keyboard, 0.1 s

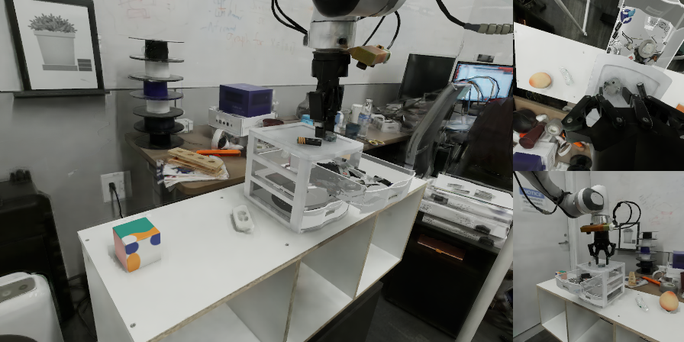R 168 174 654, 11 99 -1, -55 5 -83, 50. Camera 365, 3 40 92, 100 -9 0

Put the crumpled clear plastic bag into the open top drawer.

> d1 r11 w2 z5
